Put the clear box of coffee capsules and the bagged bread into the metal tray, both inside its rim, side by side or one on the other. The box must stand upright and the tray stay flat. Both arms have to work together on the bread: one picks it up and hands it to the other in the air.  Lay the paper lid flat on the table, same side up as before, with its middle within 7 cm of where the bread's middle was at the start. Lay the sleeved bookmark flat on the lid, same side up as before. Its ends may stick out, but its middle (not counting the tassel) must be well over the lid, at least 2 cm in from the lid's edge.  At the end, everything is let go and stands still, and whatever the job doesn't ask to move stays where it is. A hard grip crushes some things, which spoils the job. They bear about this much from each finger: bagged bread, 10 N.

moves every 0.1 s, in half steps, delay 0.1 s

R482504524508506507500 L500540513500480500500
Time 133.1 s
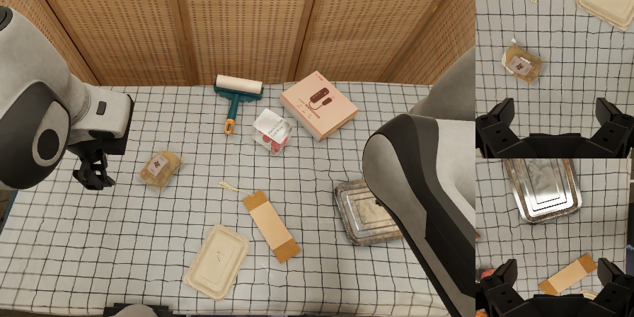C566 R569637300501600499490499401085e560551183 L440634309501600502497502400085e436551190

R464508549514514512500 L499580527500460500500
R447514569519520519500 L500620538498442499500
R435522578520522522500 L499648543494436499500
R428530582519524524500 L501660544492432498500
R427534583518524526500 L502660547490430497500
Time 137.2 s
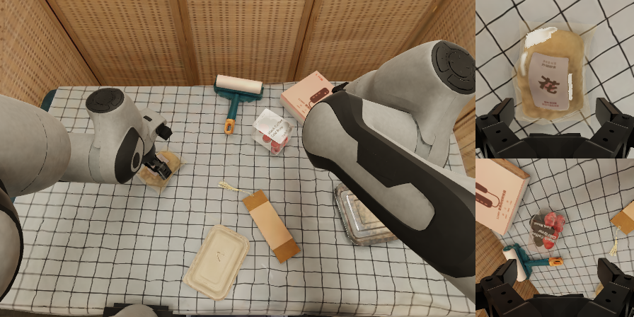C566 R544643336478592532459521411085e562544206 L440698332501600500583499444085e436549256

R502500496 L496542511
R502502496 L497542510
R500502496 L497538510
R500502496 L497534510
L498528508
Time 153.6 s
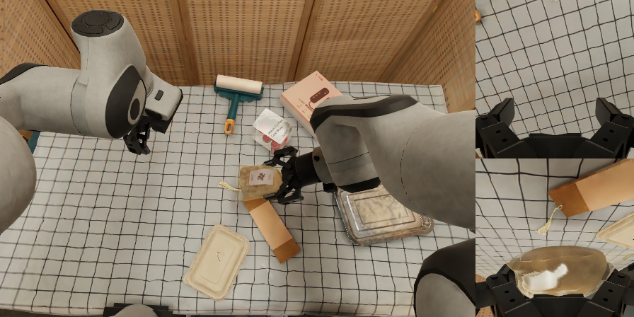C566 R519684317424565497505502400078e557549247 L450658337498600501468500405085e441543229

R572504501509450496500 L511498492497502494500
R574508502509450496500 L511498492497502494500
R574508502509450496500 L511498492497502494500
R574508502509448496500 L512498495497502494500
R573506503509448496500 L511498497498500495500
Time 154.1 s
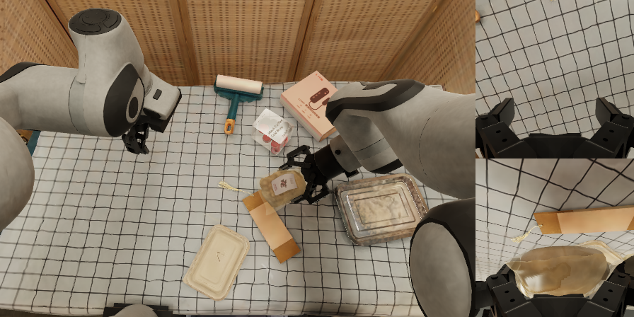C566 R532684313430568478534505406078e559550252 L450658337498600500467499406085e441543229

R573506503509448496500 L508498498
R575504504508448498500 L505498498
R575504504508448498500
R575504504508448498500
R575504504509448496500
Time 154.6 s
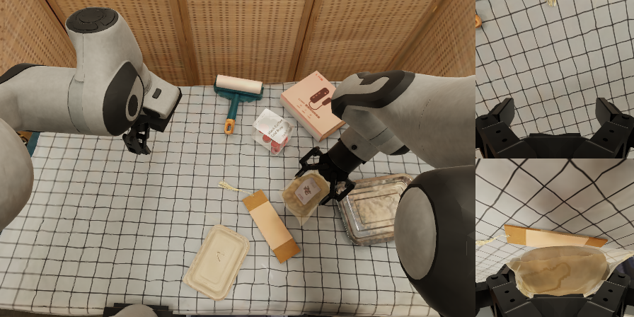C566 R548686310446572457567506426078e559554258 L451657336500600499467500406085e441543229

R573502503509448496500
R573502503508448498500
R573500503508448498500
R573502503510448499500
R575502504510448499500
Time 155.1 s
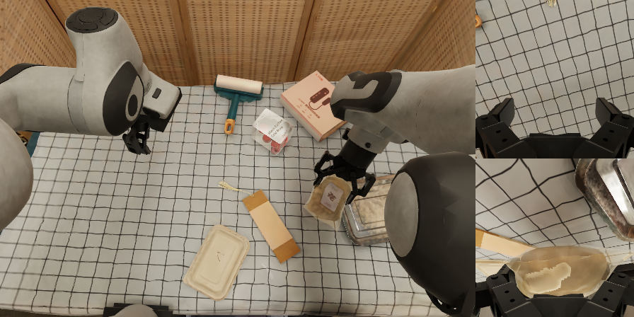C566 R563687307466576444588505453078e559555261 L451657336500600499467500406085e441543228

R573502503510448499500
R574504506511448497500
R573506508511448497500
R573506508513448498500
R572508505513448498500
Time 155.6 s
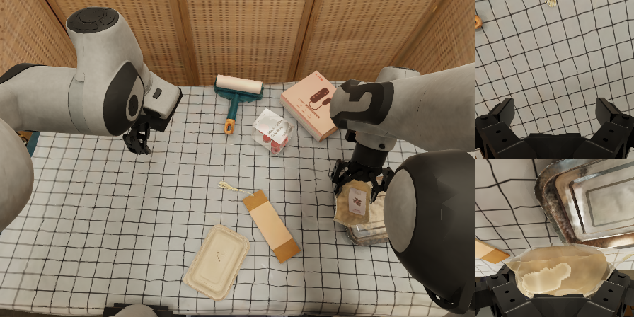C566 R577688305486578438598503482078e559556262 L451657336500600499467500406085e441543228

R572510502513448498500
R560516498513452498500
R549522497512456500500
R530532500511470501500
R514540503510482503500
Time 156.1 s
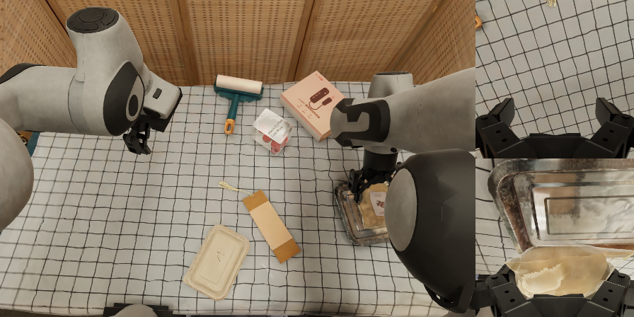C566 R592690304509579440599499514078e559556262 L451657336500600499467500406085e441543228

R503550506510492503500
R501558510508496502500
R498562508507498504500
R493562508507498504500
R486560508506500506500
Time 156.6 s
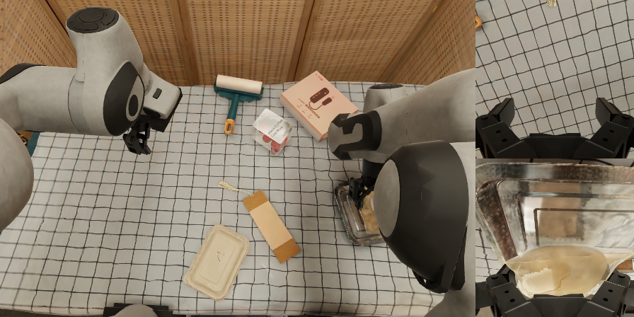C566 R595699303515580442598498522078e558558266 L451657336500600499467500406085e441543228

R482558508506502506500
R480540512508502507500
R478526515510504507500
R479514518510504507500
R478508520510506507500
